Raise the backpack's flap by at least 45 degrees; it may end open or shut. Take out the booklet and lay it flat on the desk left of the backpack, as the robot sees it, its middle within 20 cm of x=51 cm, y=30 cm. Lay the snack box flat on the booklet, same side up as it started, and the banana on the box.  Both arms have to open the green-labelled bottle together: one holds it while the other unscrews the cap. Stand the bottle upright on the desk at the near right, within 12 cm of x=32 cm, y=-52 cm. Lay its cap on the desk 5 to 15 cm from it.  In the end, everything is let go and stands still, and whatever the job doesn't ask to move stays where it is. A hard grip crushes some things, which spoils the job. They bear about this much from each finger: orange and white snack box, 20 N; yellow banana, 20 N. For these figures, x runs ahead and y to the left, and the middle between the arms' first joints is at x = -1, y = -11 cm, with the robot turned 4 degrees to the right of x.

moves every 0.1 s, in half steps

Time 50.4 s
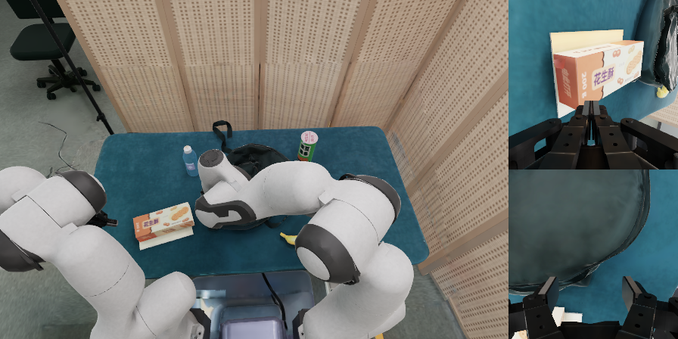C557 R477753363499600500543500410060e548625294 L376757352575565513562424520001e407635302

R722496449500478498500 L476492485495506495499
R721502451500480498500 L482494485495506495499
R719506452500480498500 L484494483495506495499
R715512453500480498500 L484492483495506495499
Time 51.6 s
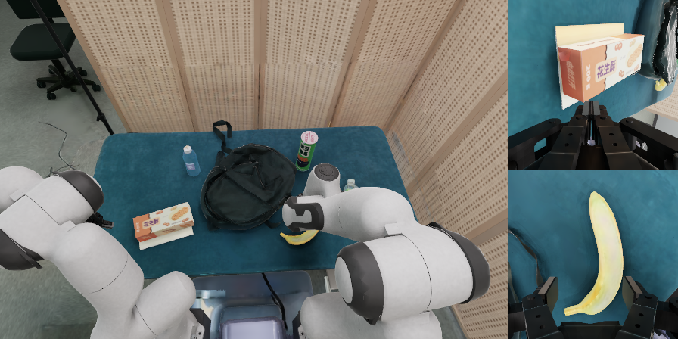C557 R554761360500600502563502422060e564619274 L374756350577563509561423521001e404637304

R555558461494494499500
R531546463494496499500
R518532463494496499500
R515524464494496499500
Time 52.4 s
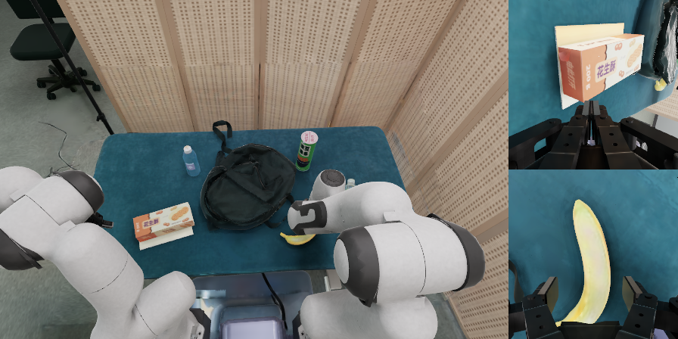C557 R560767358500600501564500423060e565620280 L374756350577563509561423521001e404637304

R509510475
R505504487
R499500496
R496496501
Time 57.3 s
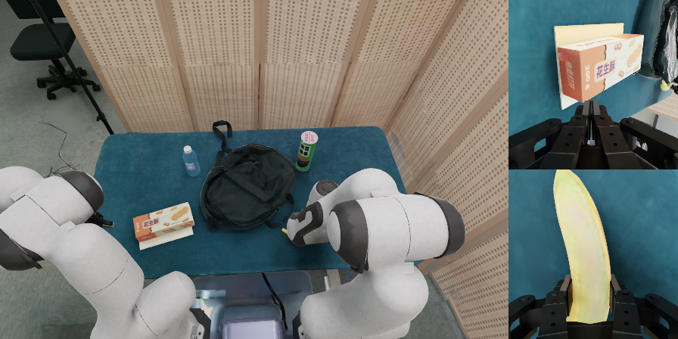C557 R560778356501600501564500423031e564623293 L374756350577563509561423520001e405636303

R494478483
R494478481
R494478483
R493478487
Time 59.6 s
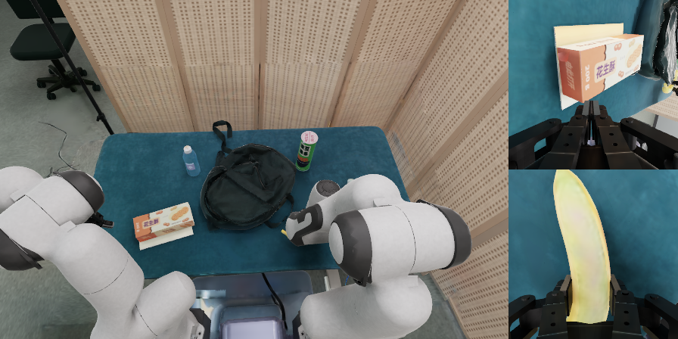C557 R559776353501600500565500424031e564621288 L374756350577563509561423520001e405636303

hold
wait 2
R496486501500492502500
R490474500500486502500
R464446496500466500500
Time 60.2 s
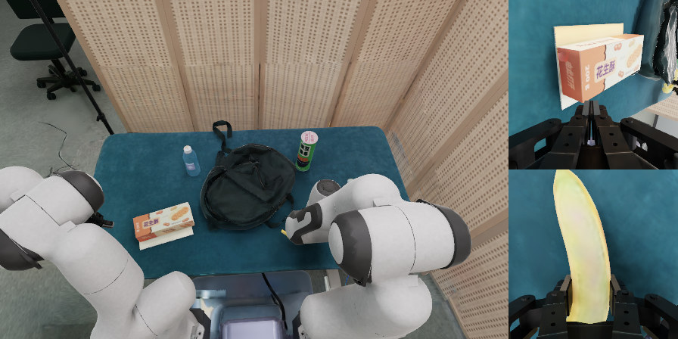C557 R558775354500600500569500427031e564621287 L374756350577563509561423520001e405636303

R441418491500450500500
R402394485500432500500
R375382481502420502500
R355386475502412502500
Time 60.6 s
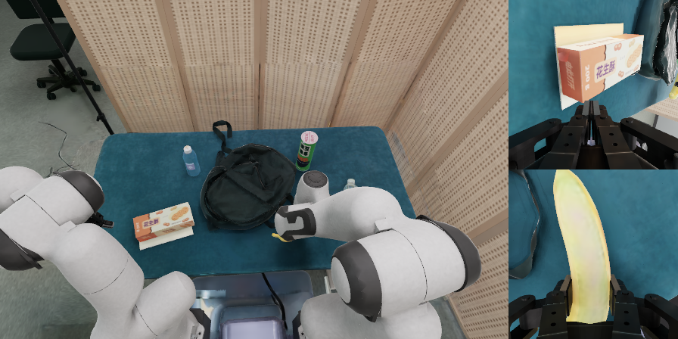C557 R547766354500600499586499450031e563619277 L374756350577563509561423520001e405636303

R346398472502408502500
R343416473500408500500
R341430478498408500500
R339446484496408501500
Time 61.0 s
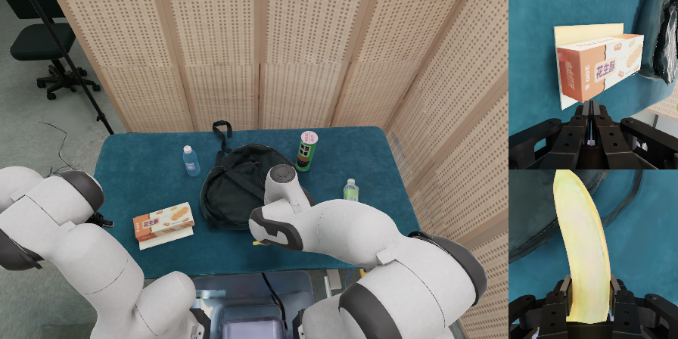C557 R520751352500600502600500502031e563619267 L374756350577563509561423520001e405636303

R338458489496408499500
R333472496496408499500
R330486501493408497500
R329498507493408497500
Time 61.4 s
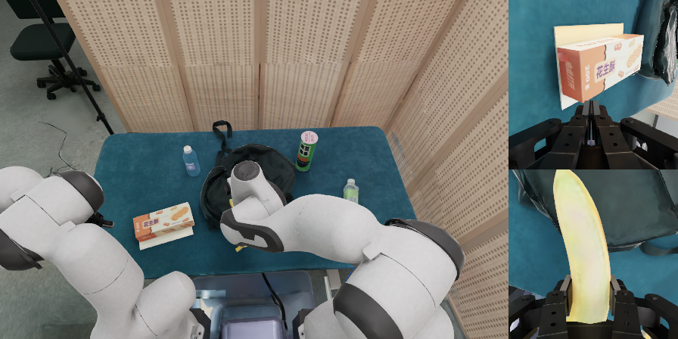C557 R495746350498600502588500548031e558620272 L374756350577563509561423520001e405636303

R331504513495406495500
R331512521497406495500
R329516523497406495500
R328522530497406495500
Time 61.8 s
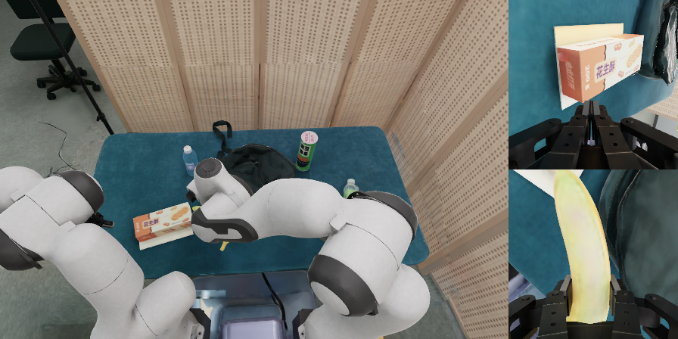C557 R469746351498600501555500584031e549623286 L374756350577563509561423520001e405636303

R329526532497406495500
R328532538499406494500
R329536542499406494500
R328542548501406494500
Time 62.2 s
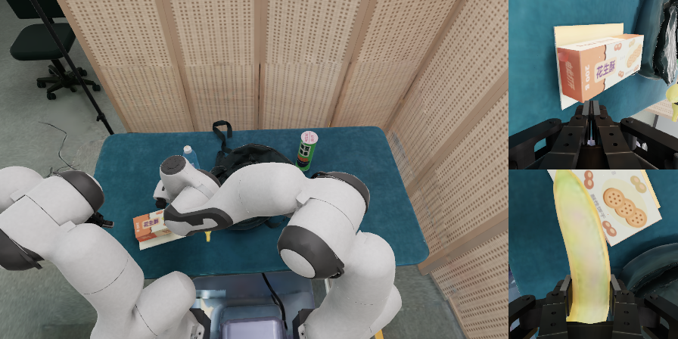C557 R445750355497600500509500600031e536632301 L374756350577563509561423520001e405636303

R327546553501406494500e386616595
R336550557501410494500
R343554559501414494500
R373558557503426493500
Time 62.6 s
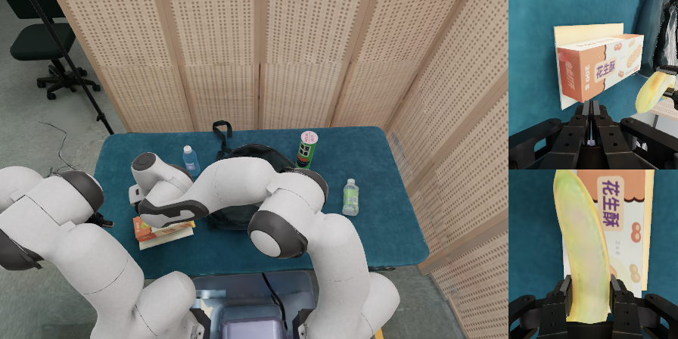C557 R422758361498600498464501593031e523647313 L374756350577563509561423520001e405636303

R397560553505438495500
R432562537505460495500
R458562524505476495500
R476546513505488495500
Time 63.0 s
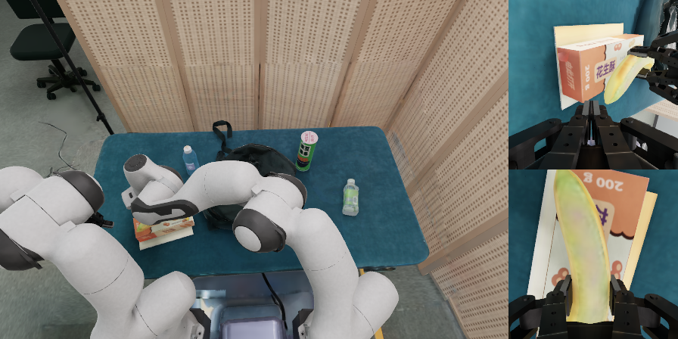C557 R413769366498600497446501584031e515660319 L374756350577563509561423520001e405636303

R485530507505492495500
R487510507507494494500
R489498506507496496500
R489498505507496496500
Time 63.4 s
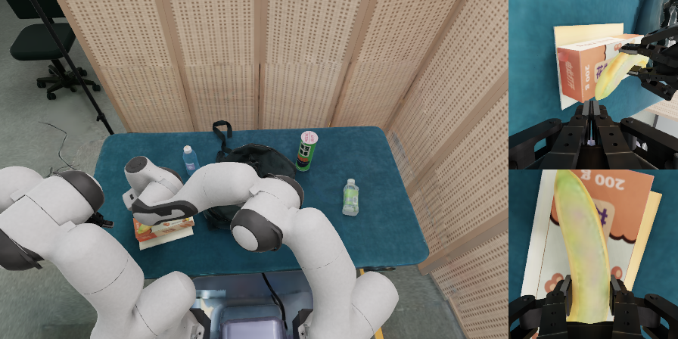C557 R413772366498600497445502584031e513663320 L374756350577563509561423520001e405636303

R491498504507496494500
R493498504507496494500
R493498504507496494500
R493498504507496496500
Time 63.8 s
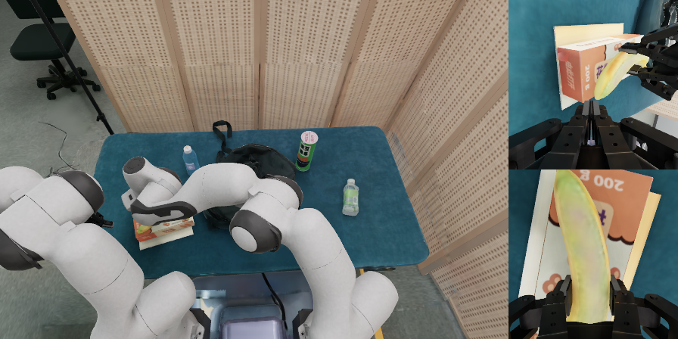C557 R412771367499600498444501583031e513664320 L374756350577563509561423520001e405636303

R496498501
hold
hold
hold
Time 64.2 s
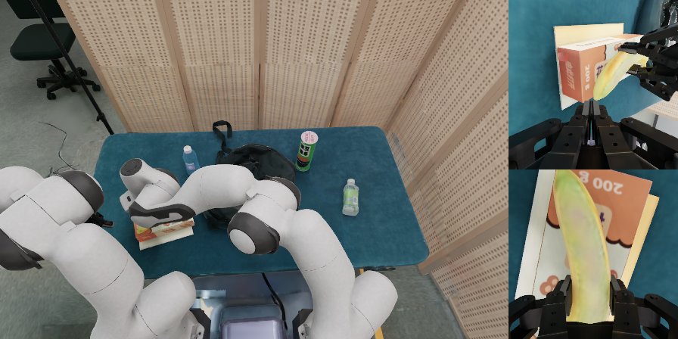C557 R411771367500600500443500582031e512664319 L374756350577563509561423520001e405636303

hold
R502498500500502500521
R502498500500502500521
R502498500500502500518
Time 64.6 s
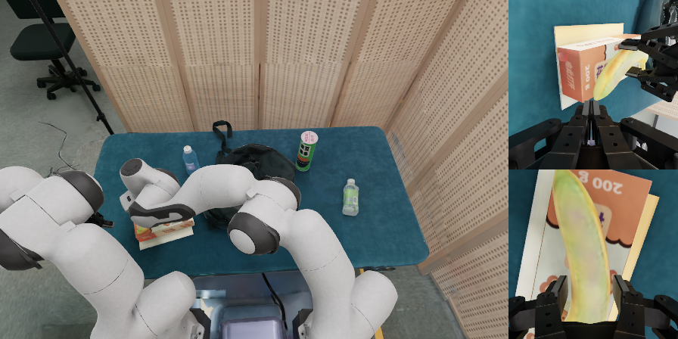C557 R411771367500600500443500582043e512664319 L374756350577563509561423520001e405636303

R502496500500502500509
R502496500
R502496500
R502478500
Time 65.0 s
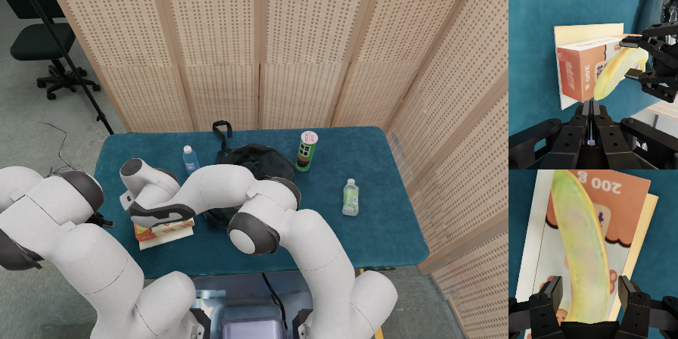C557 R411771367500600500443500582052e512664319 L374756350577563509561423520001e405636303

R502462500
R506432499500504500500
R509410496498506500500
R536408496496530501500
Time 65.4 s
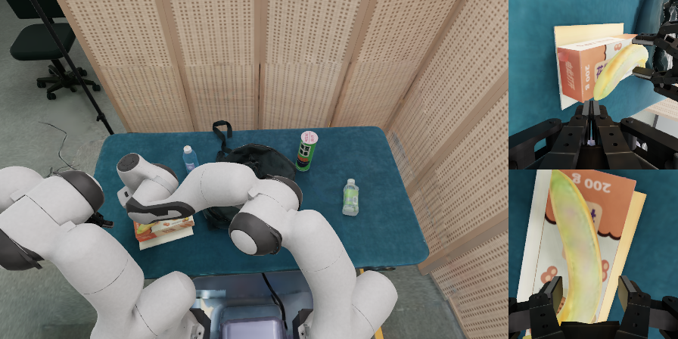C557 R411766368500600502445499583052e513662318 L374756350577563509561423520001e405636303

R561416497495554503500
R596438497493576506500
R625458499495586503500
R639472500497594505500
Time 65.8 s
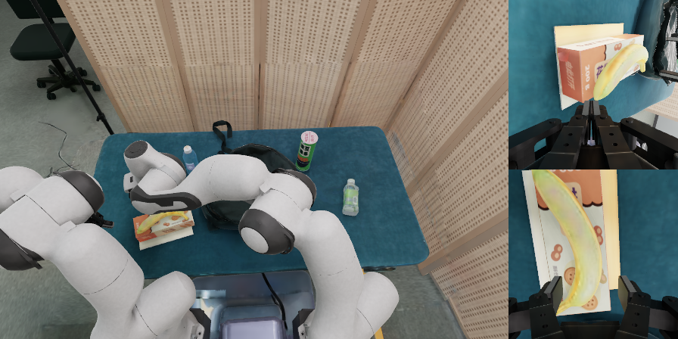C557 R421754372500600500480500598052e520651316 L374756350577563509561423520001e405636303

R643478499497596507500
R645482497500598508500
R644482495500598508500
R644484495502598508500
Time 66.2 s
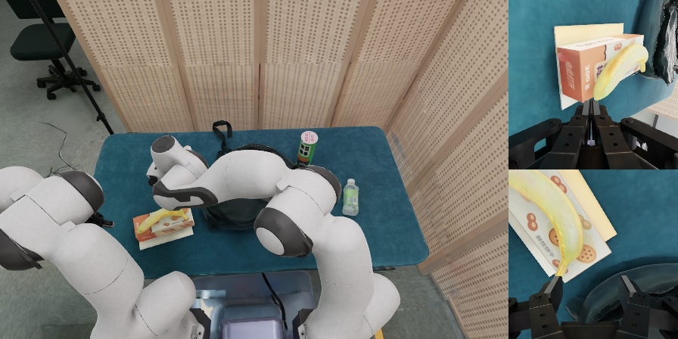C557 R437753375498600501523499597052e528642312 L374756350577563509561423520001e405636303

R642486495502600510500
R643488497504600509500
R641488498504600509500
R641490498504600509533
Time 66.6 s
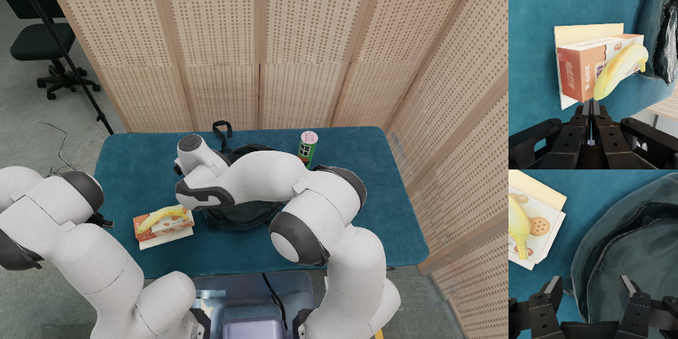C557 R456751378498600504568498574052e536633306 L374756350577563509561423520001e405636303

R637490498506600509533
R637492498506600509530
R635494499506600509521
R635496499506598507512
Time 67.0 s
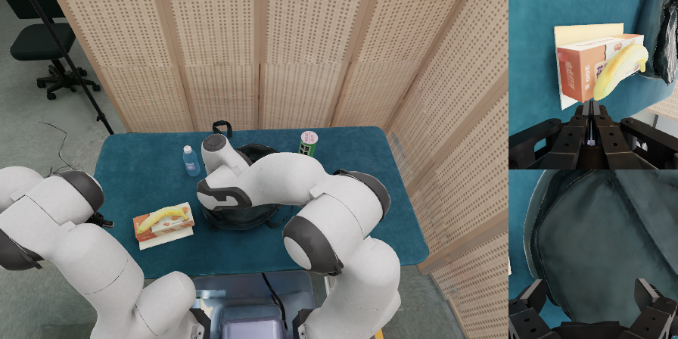C557 R475751381500600508595498531082e543628300 L374756350577563509561423520001e405636303

R633498501508598507500
R633498501509598504500
R632500504509598504500
R632500504509598502500
